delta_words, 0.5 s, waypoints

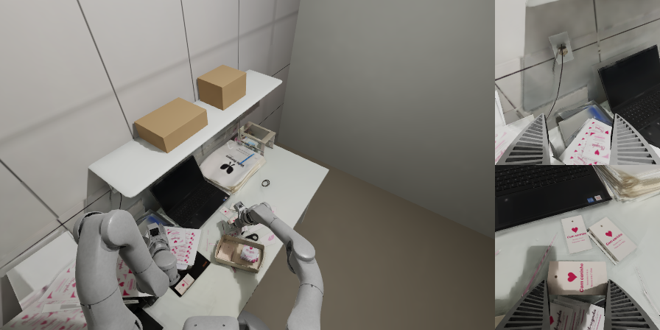R -22 1269 745, -27 88 38, 82 0 58, 86. L -417 983 530, -53 49 69, 84 20 50, 99. Camera 1311, 2 72 70, 100 -3 0

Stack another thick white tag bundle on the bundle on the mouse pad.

R right 3 up 12 near 1 tipaway 0 close 18 L right 0 tipaway 0 open 1
